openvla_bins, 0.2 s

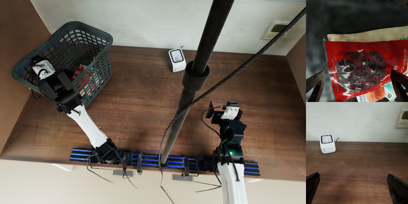R 321 13 852, 8 -80 60, 100 8 -3, 95. L -456 -90 999, 13 20 97, 39 -91 13, 96. Camera 913, 1 -50 -87

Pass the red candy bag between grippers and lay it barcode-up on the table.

128 128 128 128 128 128 255 129 127 129 134 131 126 255
